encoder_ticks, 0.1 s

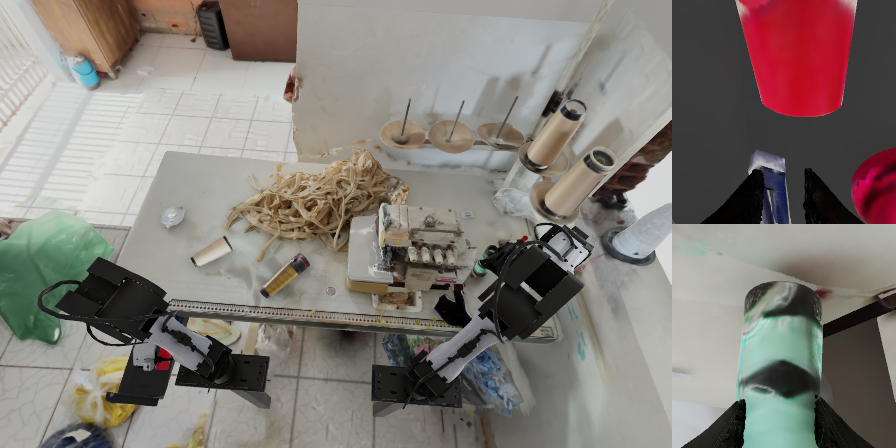R joints -47 112 81 -61 -35 87, 312 -418 71, 40 41 -82, -71 70 1, 28. L joints 70 100 33 -26 10 -111, 99 411 -69, 15 -11 -98, 0 99 -11, 23. Camera -138 -25 926, 53 1 -85, 7 -100 3
1519,3321,2968,1352,1650,3036,28,2843,3182,2421,1756,2160,789,23

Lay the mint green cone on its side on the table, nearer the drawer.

1517,3288,3075,1195,1654,3036,0,2875,3205,2435,1753,2153,820,22
